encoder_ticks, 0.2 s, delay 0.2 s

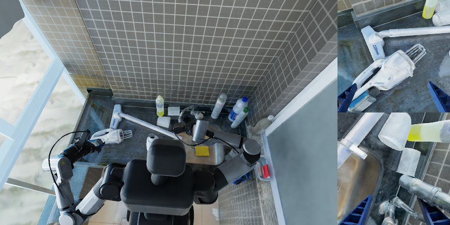R joints -83 -79 71 -131 121 -57 59, 439 -120 366, 57 28 -77, 69 35 63, 66. L joints 34 41 71 -129 -73 -81 -56, 243 421 418, 76 -28 -59, -37 -93 -4, 101. Camera -152 -47 1468, 52 3 -86, 8 -100 1
1102,1150,2859,557,3429,1396,2723,66,2437,2509,2855,578,1212,1132,1409,101

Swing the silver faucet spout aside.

1076,1080,2856,548,3361,1427,2559,65,2437,2509,2855,578,1212,1132,1409,101
